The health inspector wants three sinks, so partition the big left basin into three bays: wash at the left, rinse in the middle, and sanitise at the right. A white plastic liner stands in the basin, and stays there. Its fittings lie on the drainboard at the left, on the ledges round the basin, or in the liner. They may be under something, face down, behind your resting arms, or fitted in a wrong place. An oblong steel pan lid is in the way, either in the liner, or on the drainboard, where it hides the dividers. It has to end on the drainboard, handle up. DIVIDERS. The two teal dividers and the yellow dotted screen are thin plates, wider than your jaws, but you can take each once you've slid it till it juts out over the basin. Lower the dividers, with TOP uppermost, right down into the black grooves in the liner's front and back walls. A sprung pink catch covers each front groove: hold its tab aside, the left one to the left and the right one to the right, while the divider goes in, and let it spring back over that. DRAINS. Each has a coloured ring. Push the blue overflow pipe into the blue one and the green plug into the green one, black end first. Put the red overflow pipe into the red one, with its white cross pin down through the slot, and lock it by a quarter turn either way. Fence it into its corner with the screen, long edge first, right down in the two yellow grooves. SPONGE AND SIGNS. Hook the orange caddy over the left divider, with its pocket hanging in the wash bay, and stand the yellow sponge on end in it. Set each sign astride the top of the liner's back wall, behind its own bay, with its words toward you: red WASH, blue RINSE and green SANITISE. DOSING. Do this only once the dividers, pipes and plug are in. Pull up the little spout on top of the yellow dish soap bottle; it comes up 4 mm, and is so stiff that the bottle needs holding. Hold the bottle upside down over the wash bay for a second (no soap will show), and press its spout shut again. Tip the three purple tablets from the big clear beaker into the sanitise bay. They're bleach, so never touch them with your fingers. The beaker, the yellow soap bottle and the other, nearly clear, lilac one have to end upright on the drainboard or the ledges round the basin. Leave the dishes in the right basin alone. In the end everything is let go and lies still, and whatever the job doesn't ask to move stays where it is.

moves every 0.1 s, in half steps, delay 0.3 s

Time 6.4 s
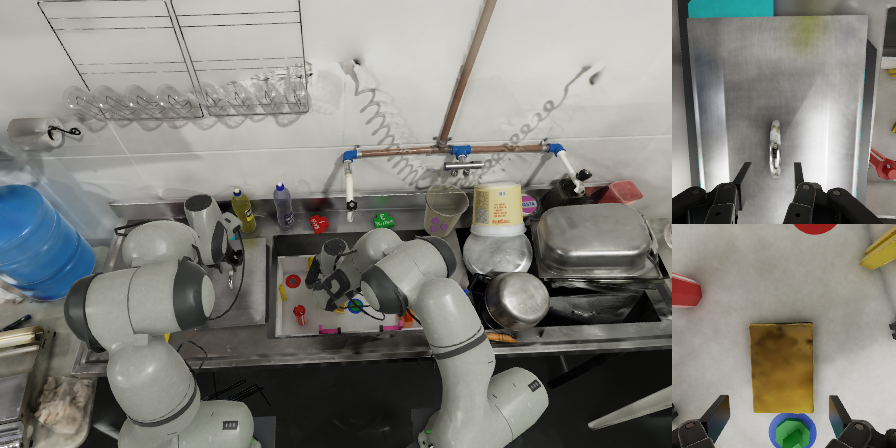C556 R499849405500600499531501595087e538692349 L412792405500600500600500508041e422650316

L498520501
L498536501
L498542501
L499520503
L499510503501502502500
L500514500
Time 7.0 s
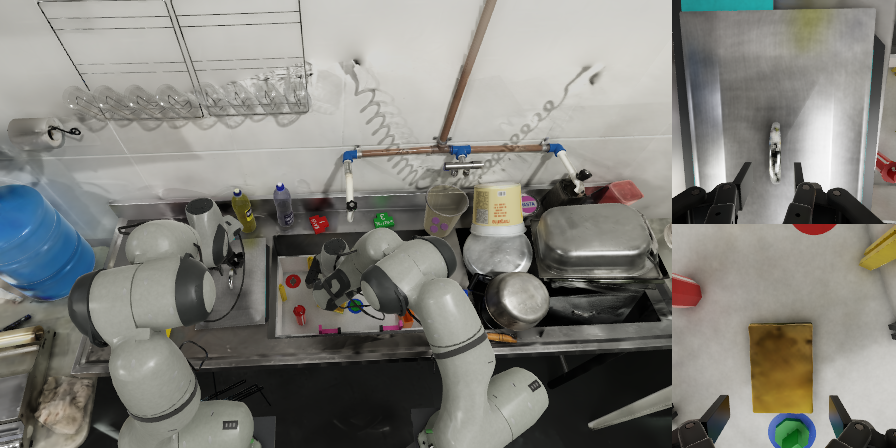C556 R499849406500600499530501595087e539692349 L412797405500600499600500508041e421652319

L499520498
L500518500
L498512501
L498512501
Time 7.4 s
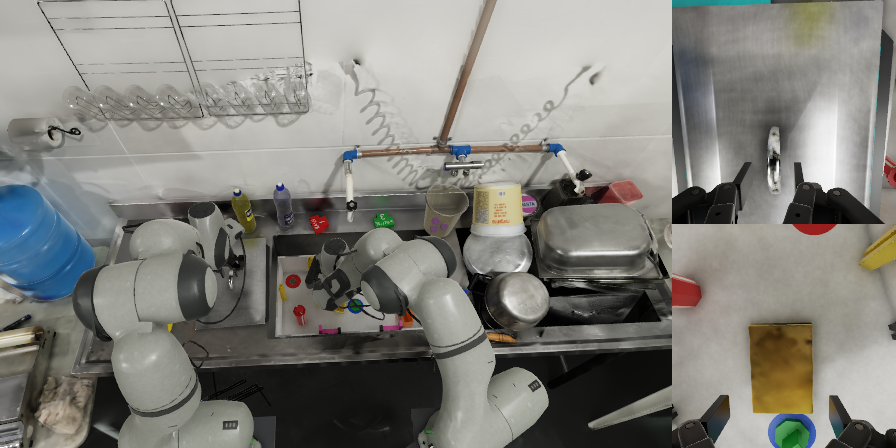C556 R499849406500600499530501595087e539692349 L412801405500600500600500507041e421653322

L499514503
L498510501
L498504501
hold
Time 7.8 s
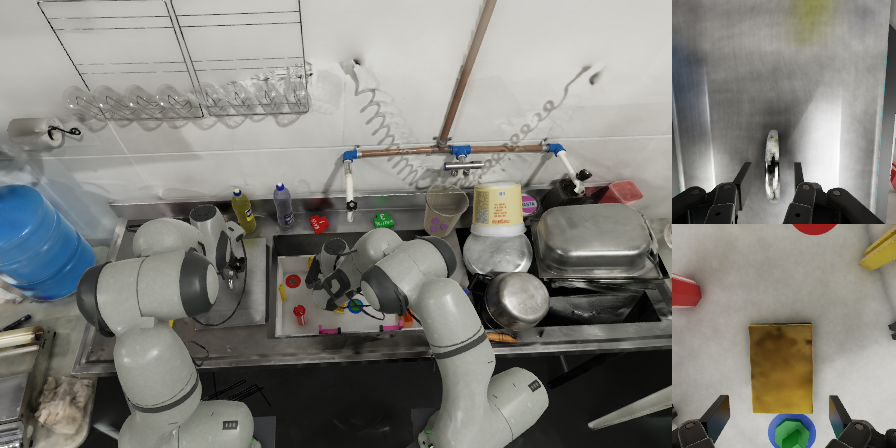C556 R499849406500600499530501595087e539692349 L412804405500600500600500507041e421655324

hold
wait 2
L500498500500500500460
L500498500500500500460
L500500500500500500462
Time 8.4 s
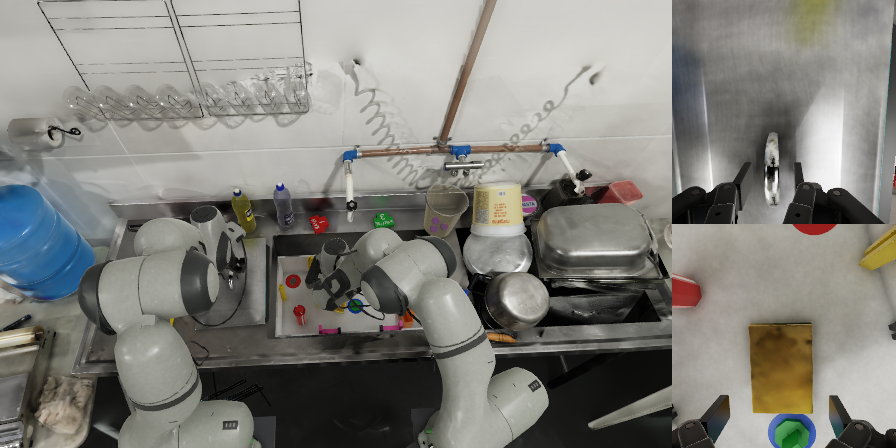C556 R499849406500600499530501595087e539692349 L412805406500600500600500507041e421655325

L499500498500500500472
L499500498500500500482
L499500498500500500486
L499500498500500500486
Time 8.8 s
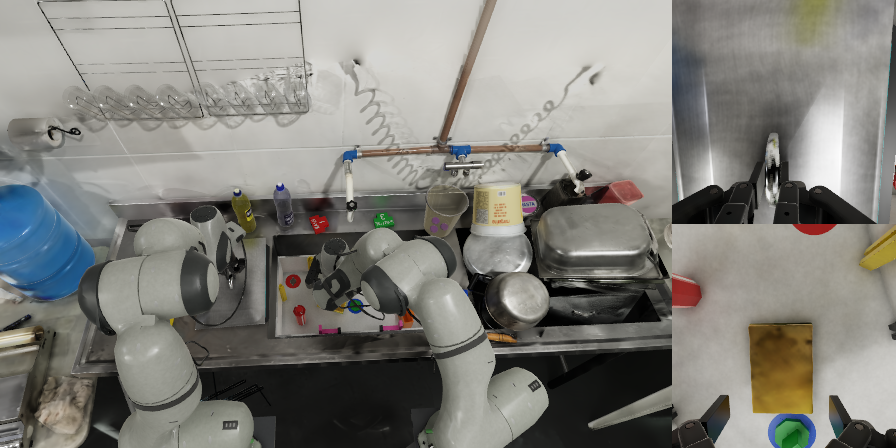C556 R499849406500600499530501595087e539692349 L412805406500600500600500507016e421655325

L499500498500500500486
L500486500
L500470500
L495450498
L489442494
L465464480
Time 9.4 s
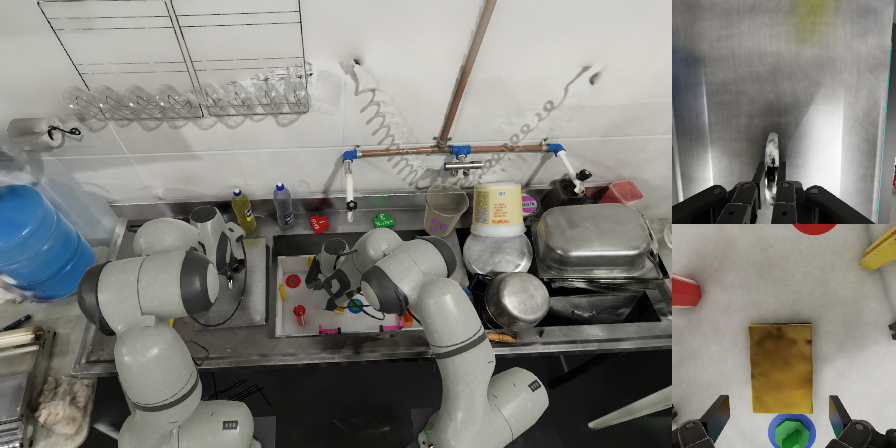C556 R499849406500600499530501595087e539692349 L411803405500600500600500507014e421654323

L446484471
L435496465500502500490
L464492483
L466490491502504499490
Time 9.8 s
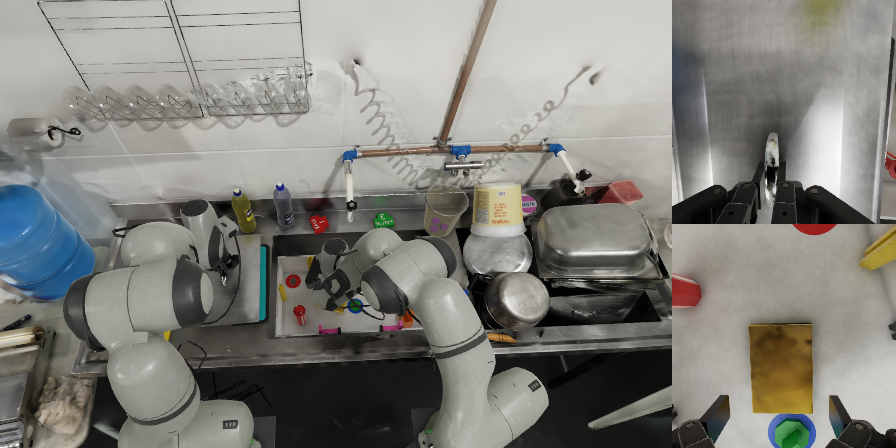C556 R499849406500600499530501595087e539692349 L405795401500600499600500507014e420650316

L452494490
L428494483
L452492490
L464490507
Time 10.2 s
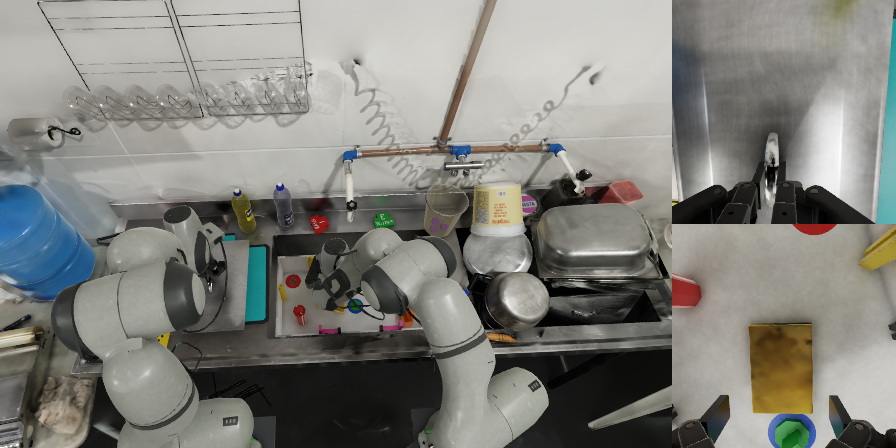C556 R499849406500600499530501595087e539692349 L397795398500600500600500505014e418649314

L452490516499502498490
L426488514
L448492511
L463492520
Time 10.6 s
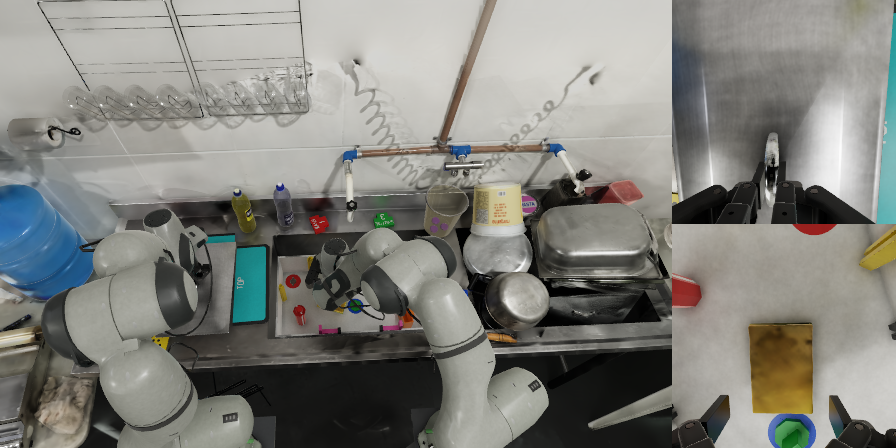C556 R499849406500600499530501595087e539692349 L385794396500600500600500505014e415649313

L457492531502502499490
L431490536
L451494523
L464496528
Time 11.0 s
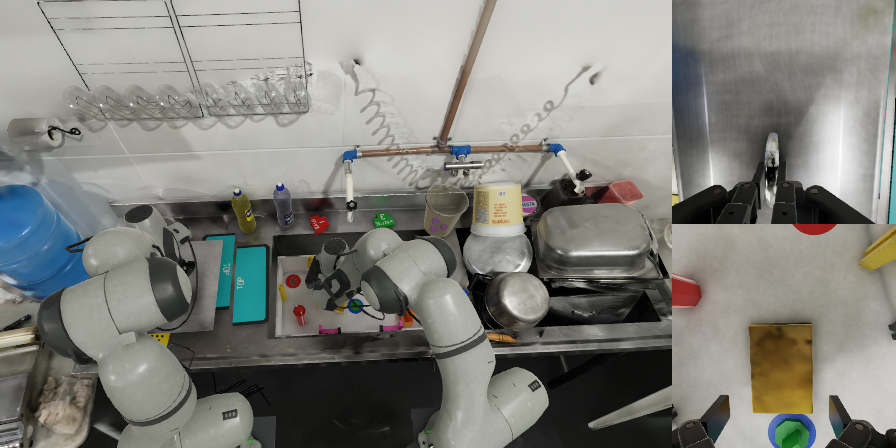C556 R499849406500600499530501595087e539692349 L374792398500600500600500504014e412651316

L458496540
L437496546
L456498530
L467498536
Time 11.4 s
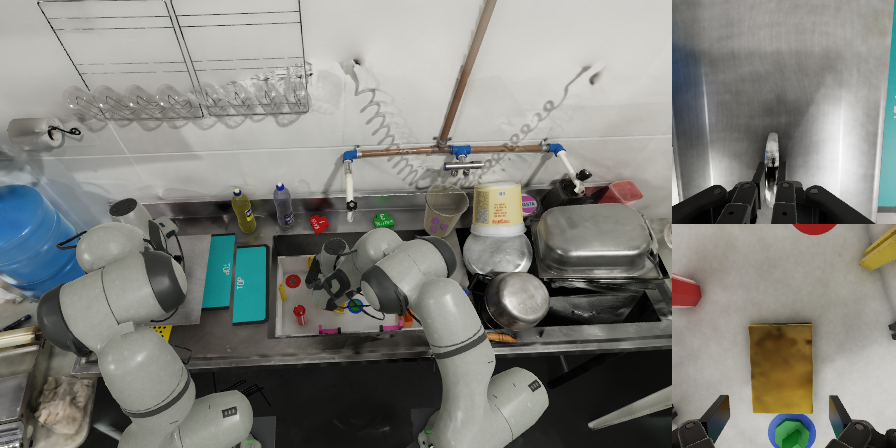C556 R499849406500600499530501595087e539692349 L363792404500600500600500504014e408654320

L463498546
L444500557500502500490
L461500536
L469498535
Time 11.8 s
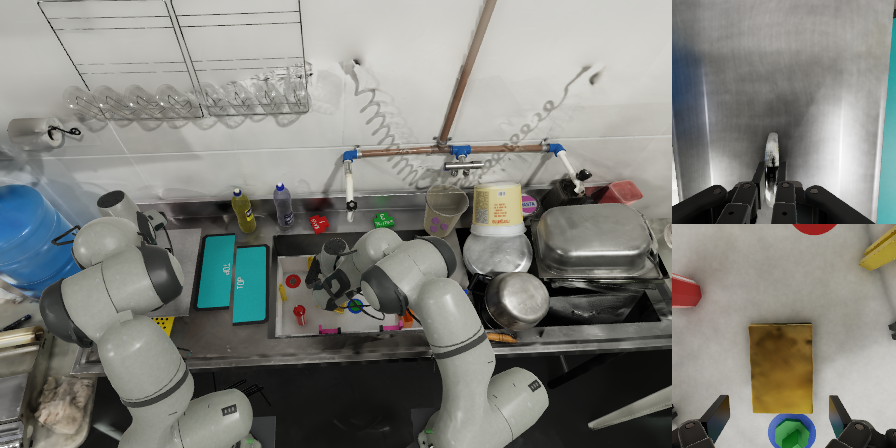C556 R499849406500600499530501595087e539692349 L353792410500600500600500504014e404659325

L462498544
L446504558
L464506539
L481514528
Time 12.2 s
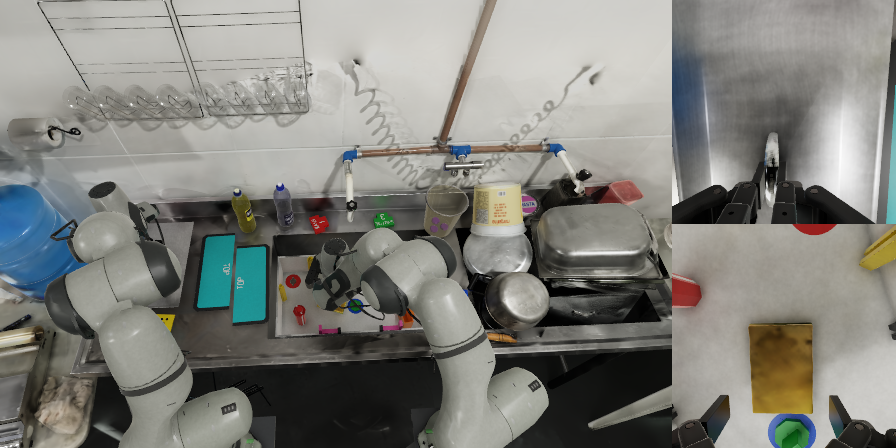C556 R499849406500600499530501595087e539692349 L343792420499600500600501503014e400667332

L486522523
L479528526
L487528516
L501518508
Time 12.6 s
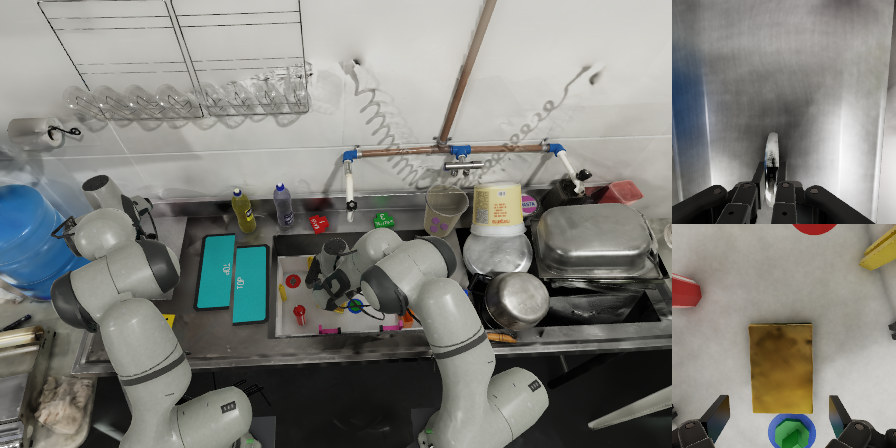C556 R499849406500600499530501595087e539692349 L337796426499600500600501503014e396674337

L504514505
L501514506
L501508506
L501506506
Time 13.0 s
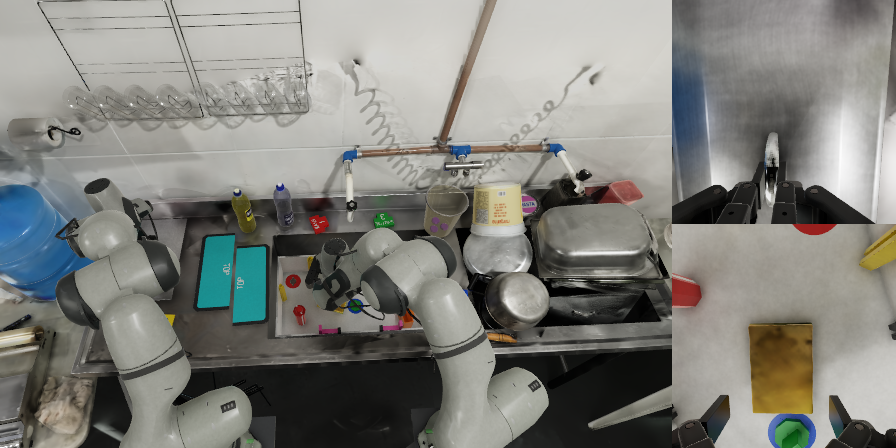C556 R499849406500600499530501595087e539692349 L335802427499600499600501503014e394679339

L501508506
L501512506
L501512506
L501504506
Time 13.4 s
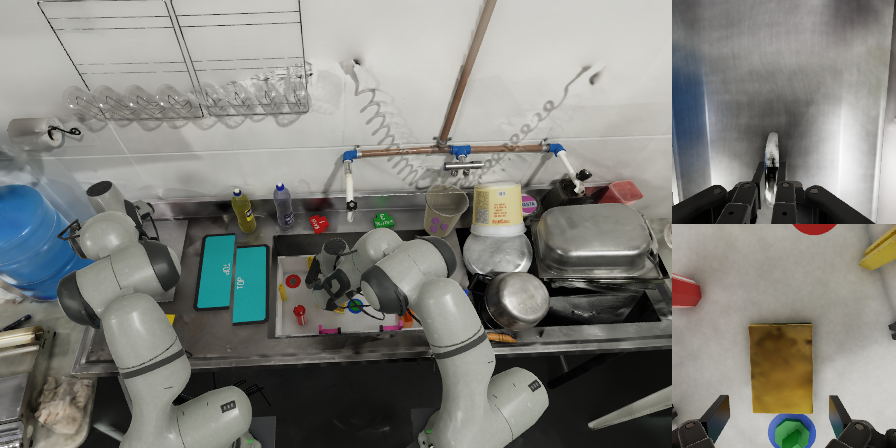C556 R499849406500600499530501595087e539692349 L335804427499600499600501503014e394680340

L501502506
L501502506
L501502506
L501502506
L501502506
L500502504
hold
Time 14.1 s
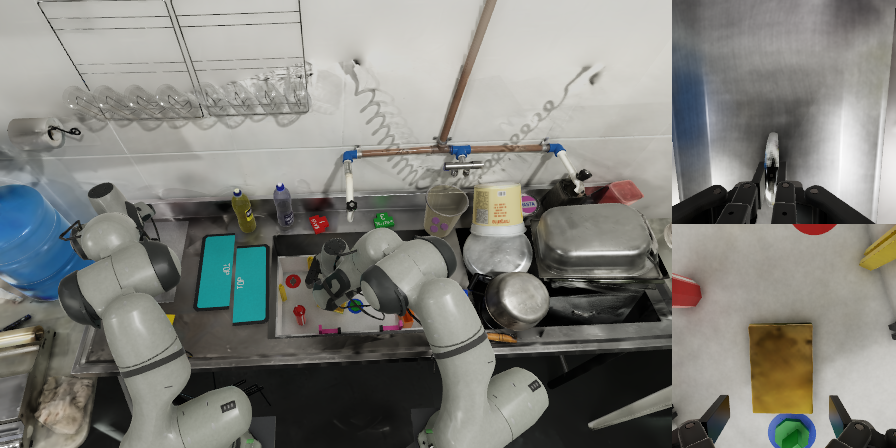C556 R499849406500600499530501595087e539692349 L335806427499600499600501503014e393681341

hold
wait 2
L502502499500500500525
L502502499500500500525
L502502499500500500525
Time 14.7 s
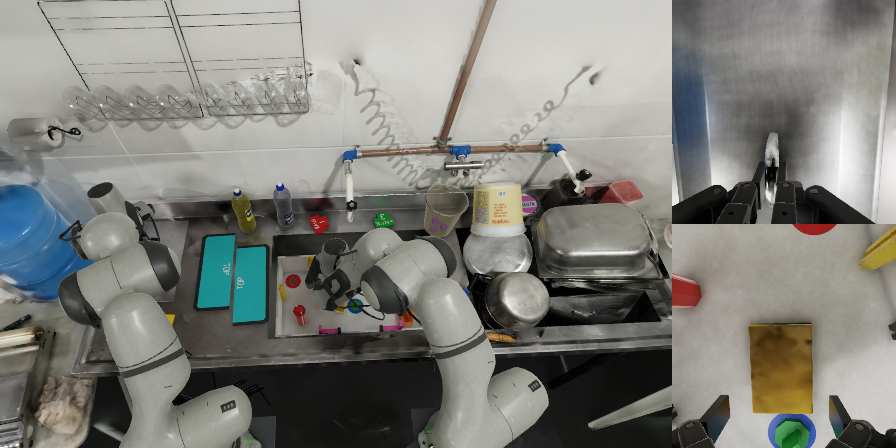C556 R499849406500600499530501595087e539692349 L335806428500600500600500503014e393681341

L498498501500500500516
L499494498500500500506
L501496497
hold
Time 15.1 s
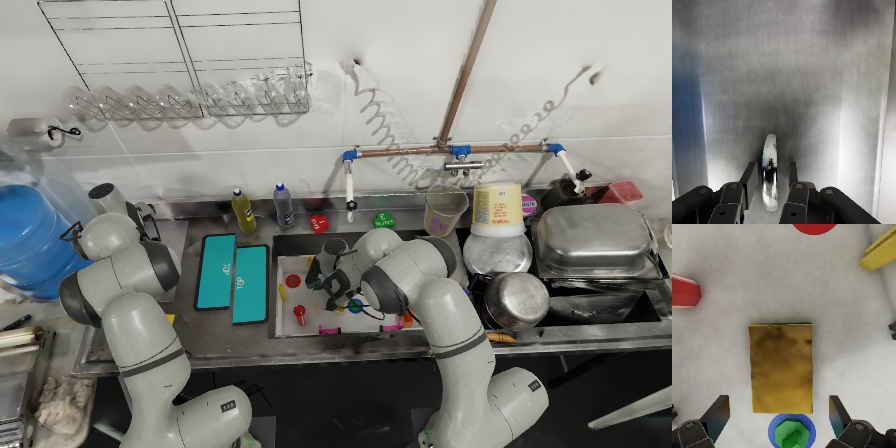C556 R499849406500600499530501595087e539692349 L335806428500600500600500503036e393681341

hold
hold
hold
R497520499
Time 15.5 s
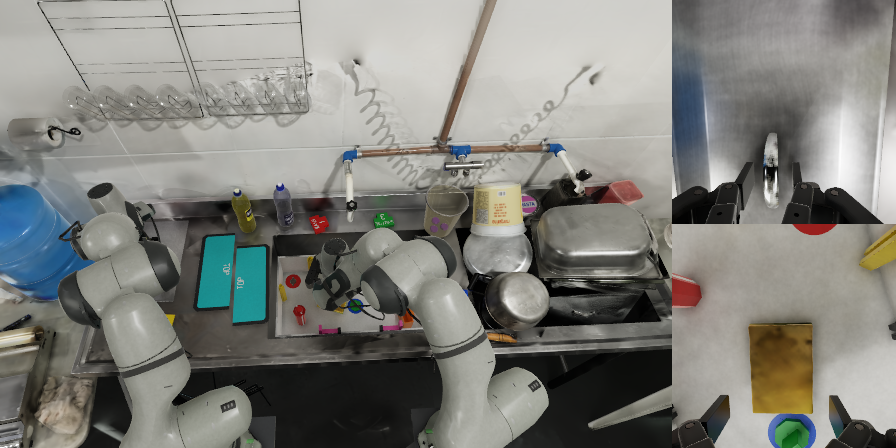C556 R499849406500600499530501595087e538693349 L335806428500600500600500503038e393681341

R496536500
R494542502
R497522503
R499512503
R501514502
R500520500
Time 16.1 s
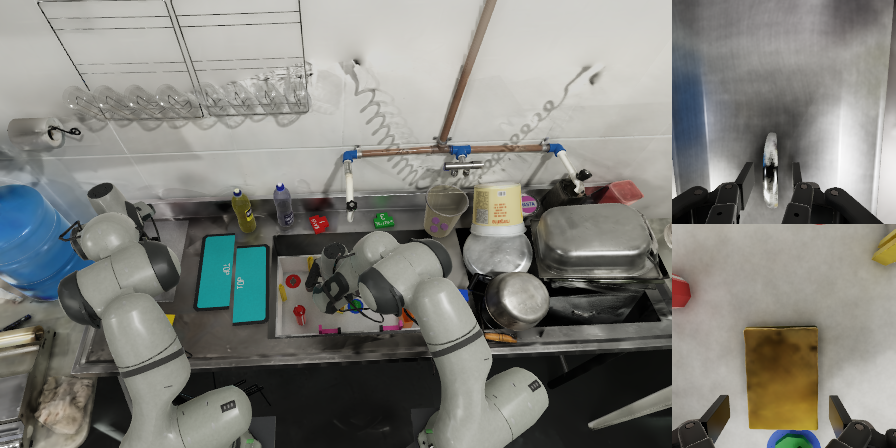C556 R498856405500600499530501595087e537698351 L335806428500600500600500503038e393681341

R499518503
R499512503
R499512503
R501514502
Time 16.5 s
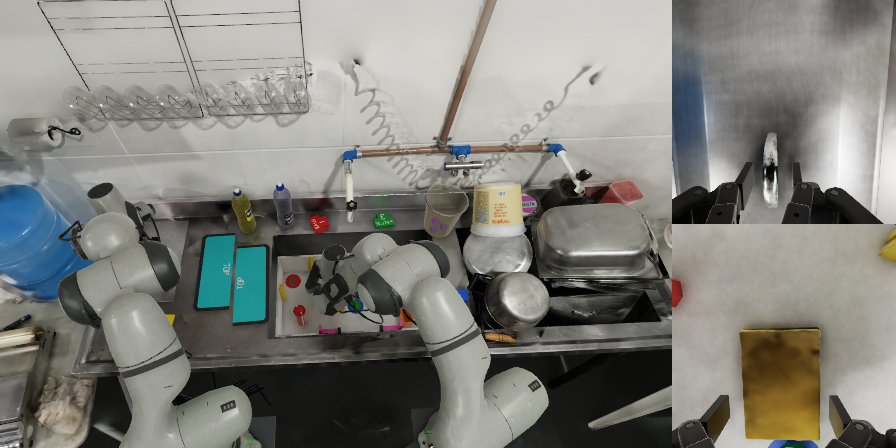C556 R498860405500600499530501595087e537701352 L335806428500600500600500503038e393681341

R501510502
R501504502
hold
hold
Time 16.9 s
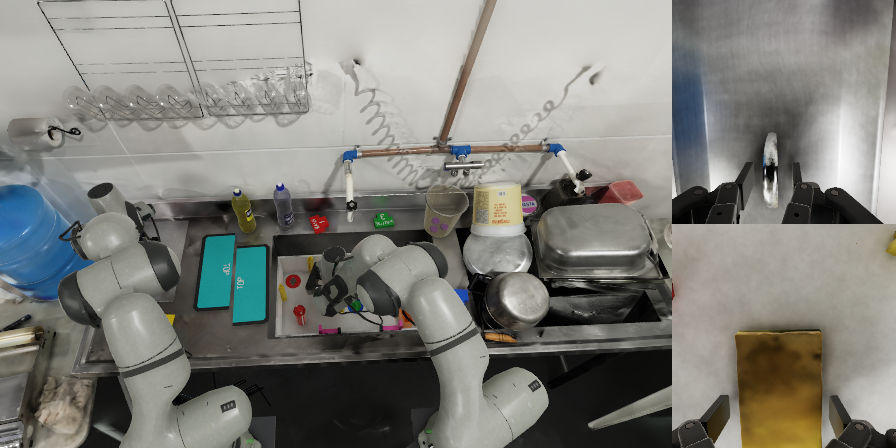C556 R498862405500600499530501595087e537703352 L335806428500600500600500503038e393681341

hold
R500498500502500499460
R500498500502500499460
R500500500502500499460
R502500499500500500460
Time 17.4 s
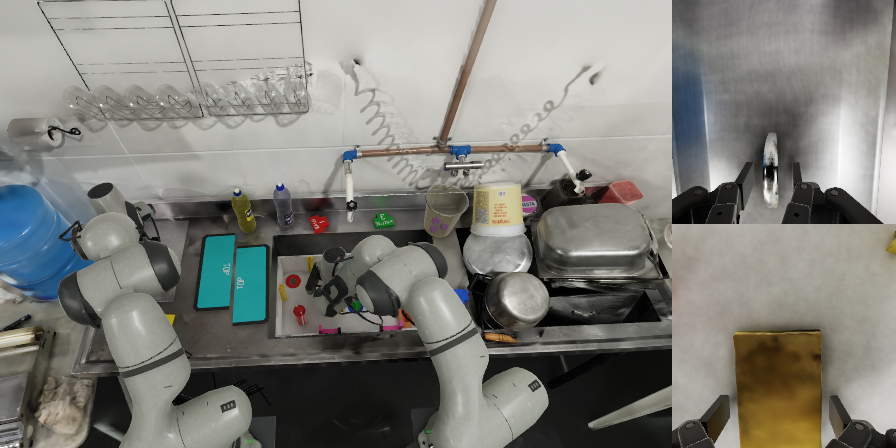C556 R498862406500600499530501595085e537703352 L335806428500600500600500503038e393681341

R502500499500500500460
R502502499500500500460
R502502499500500500460
R502502499500500500460
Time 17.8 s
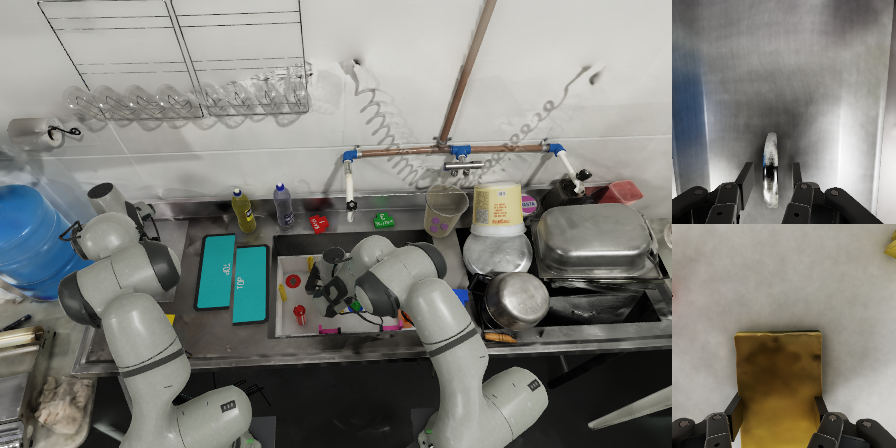C556 R498862406500600500530500595062e536703352 L335806428500600500600500503038e393681341

R502472499 L500476500
R504440498 L500450500
R523408492504498498490 L500434500
R542400482505496496490 L499440498
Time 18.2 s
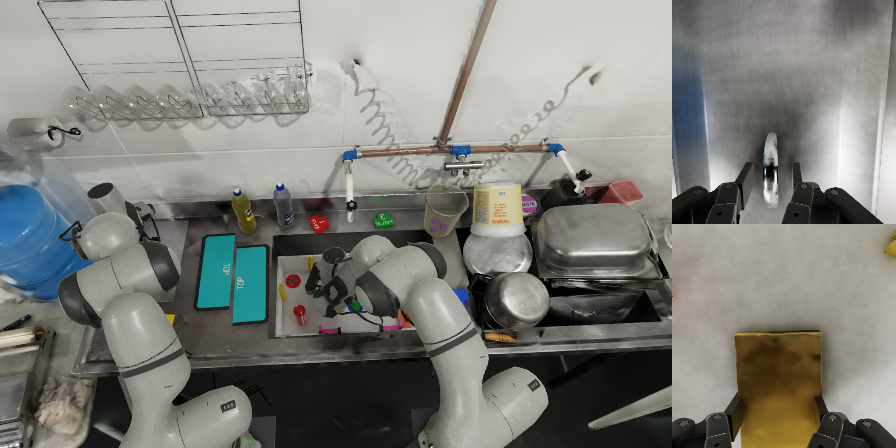C556 R498861406500600500530500595062e537701351 L335805428500600500600500503038e393680340

R551422476505496496490 L499474498
R543438479506498498490 L499496498
R539444484506498498490 L500506500
R528460488 L499502503
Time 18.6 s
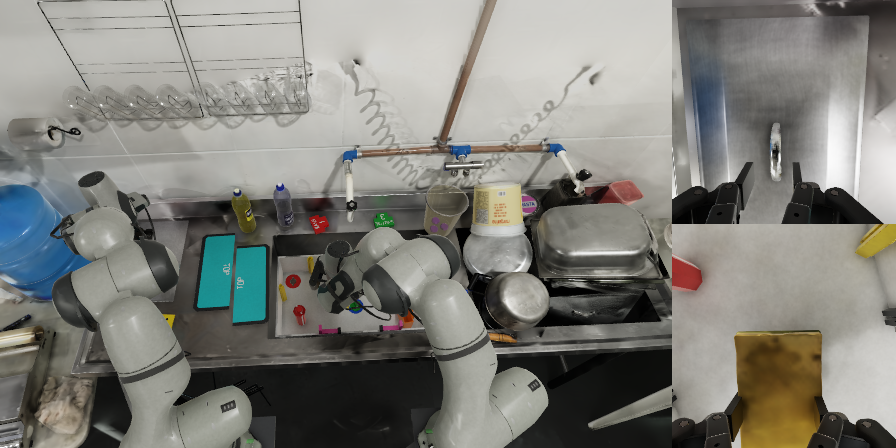C556 R505845404502600502529497596062e540687347 L335793428500600500600500503038e395675337

R528458490504498498490
R536456493504496498490
R550442490506496498490
R534456492
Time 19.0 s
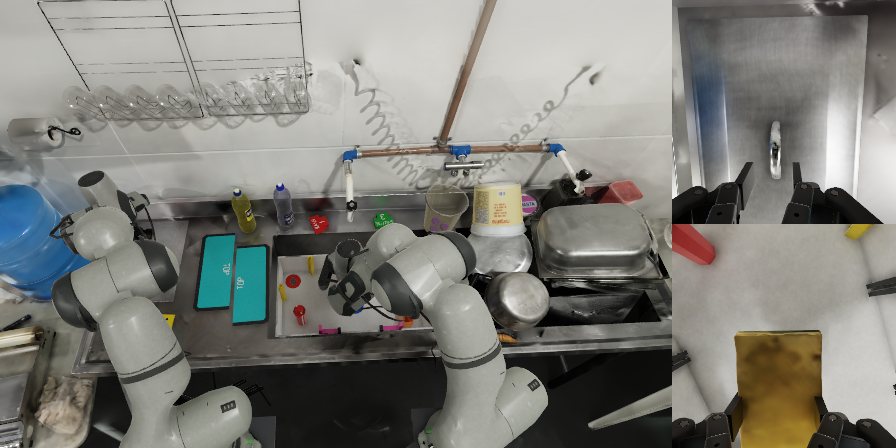C556 R512835401503600505528494596062e543676342 L335793427500600500600500503038e395675337

R533464495502496499490
R542464502500494500490
R558450504502494499490
R539460499
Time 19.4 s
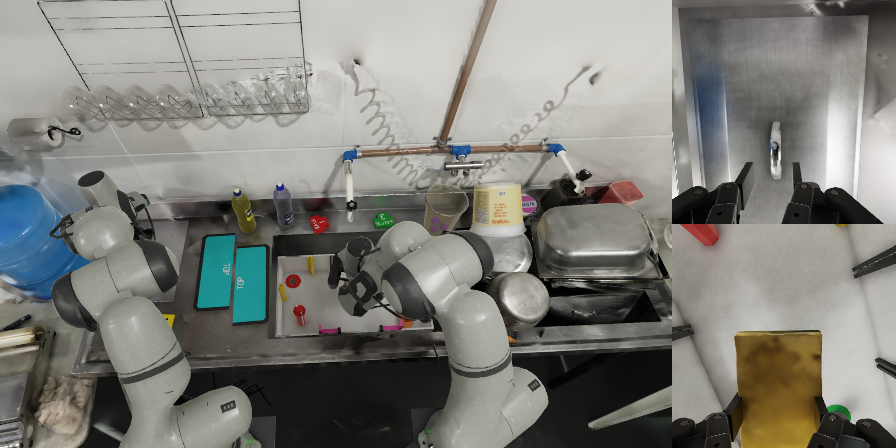C556 R521827399505600508525491596062e548667337 L335793428500600500600500503038e395675337

R534470499499496498490
R544470505497494499490
R564458512497494499490
R544466505
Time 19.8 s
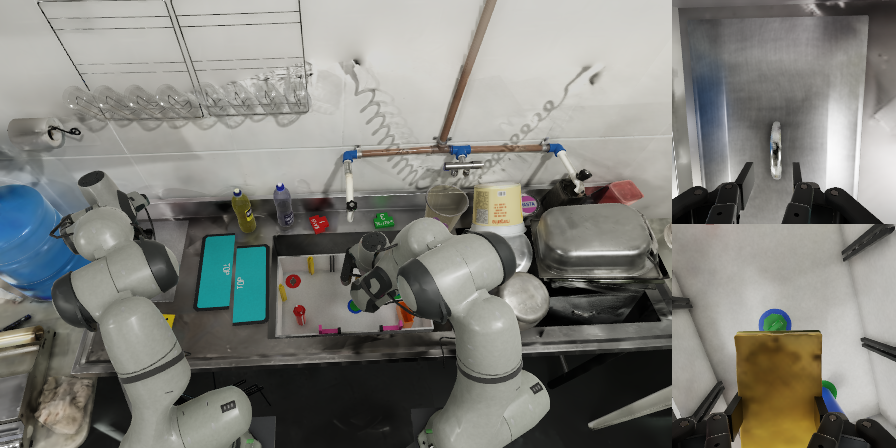C556 R530819400505600509522490597062e555662334 L335793428500600500600500503038e395675337

R534474503497494499490
R541474509497490499490
R566464518497492499490
R546474511
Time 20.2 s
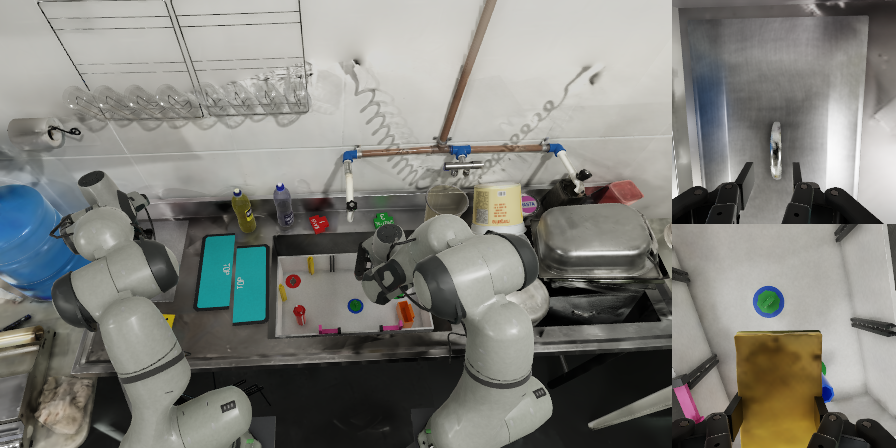C556 R541813402506600507518492598062e561657331 L335793428500600500600500503038e395675337

R534480507496494500490
R540478511496492500490
R566468522496492500490
R545476514497494499490
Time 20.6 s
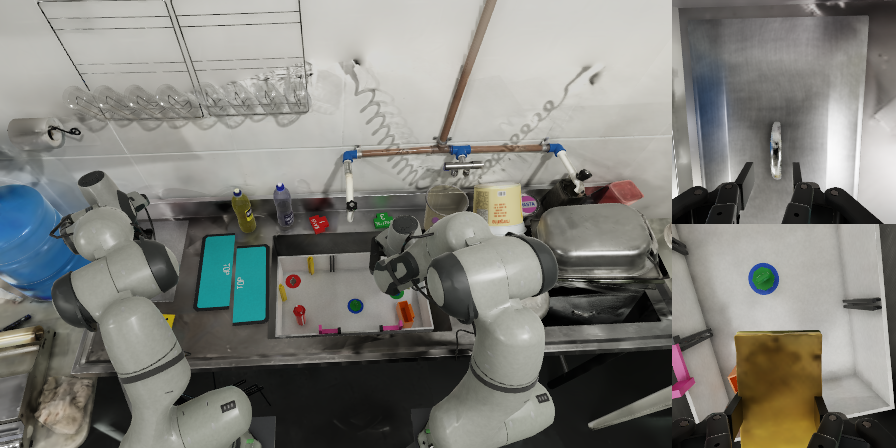C556 R552809404506600506513493599062e567655329 L335793428500600500600500503038e395675337

R533482510496494502490
R541480515496492502490
R568472523496494502490
R545478514
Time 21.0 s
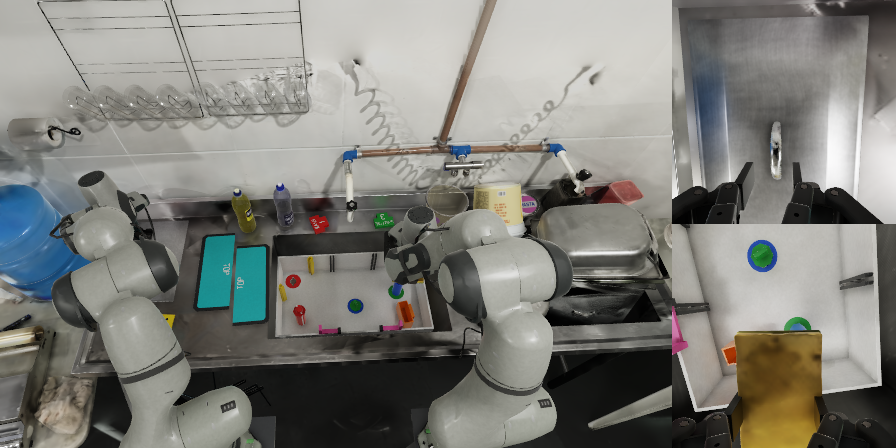C556 R563805407507600504508496600062e571654328 L335793428500600500600500503038e395675337

R531484511496494502490
R541484515496492502490
R569478525497494503490
R546486515
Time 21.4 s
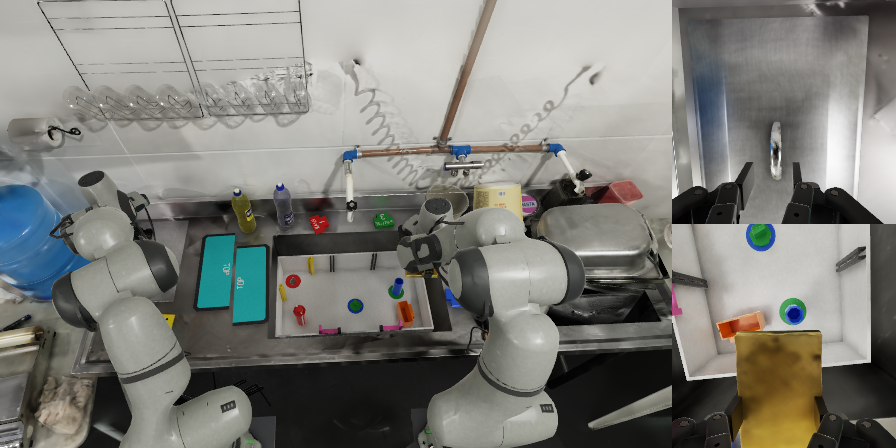C556 R574801411507600502504498600062e575653327 L335793428500600500600500503038e395675337

R534494514498496505490
R542498517498494505490
R569494525499496507490
R544496516
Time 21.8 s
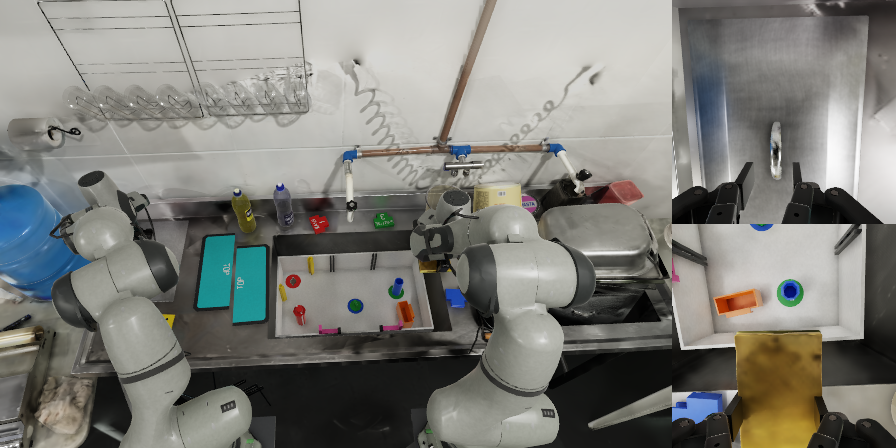C556 R585798414505600500500500600062e579653328 L335793428500600500600500503038e395675337

R521512513500498504490
R515524511500496504490
R530526513
R517524510
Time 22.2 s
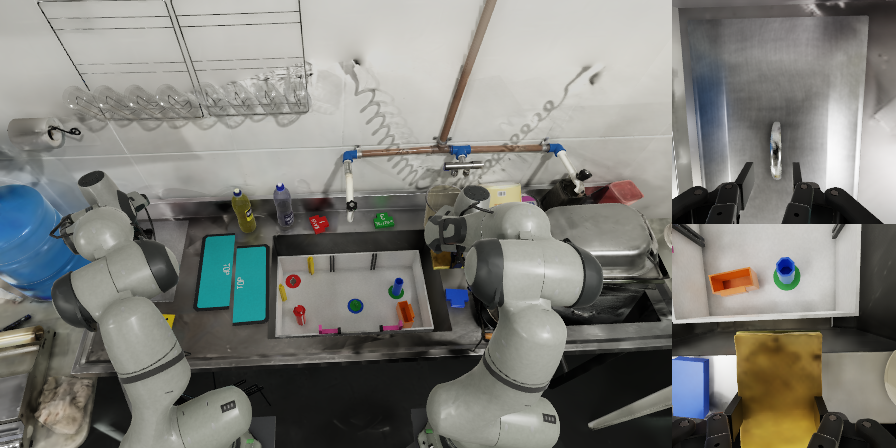C556 R596799417502600500497500600062e584656331 L335793428500600500600500503038e395675337

R494518507
R489518505
R497514503
R499508503
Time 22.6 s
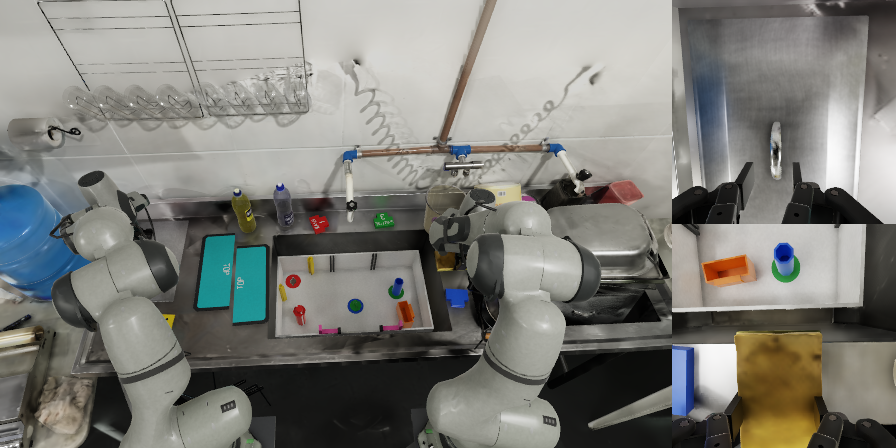C556 R600805418500600499496501600062e586659334 L335793428500600500600500503038e395675337

R497508503
R497508503
R498510505
R498510505
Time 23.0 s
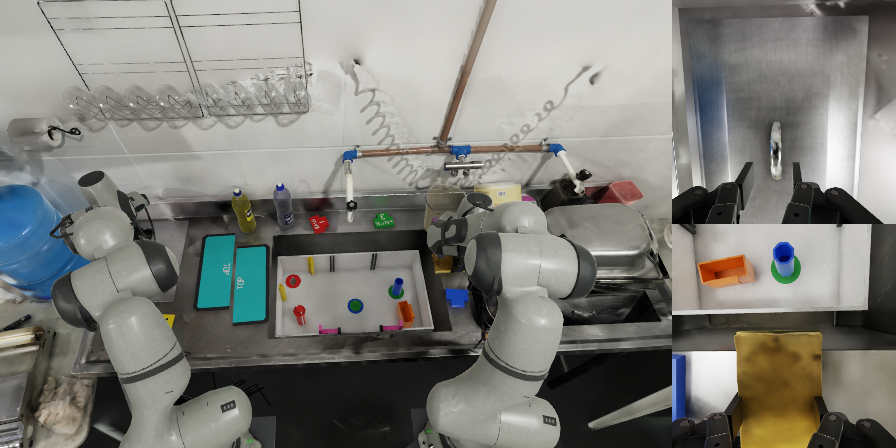C556 R600808418500600499496501600062e586660337 L335793428500600500600500503038e395675337

R498504505
R497500503
R497496503
R497496503
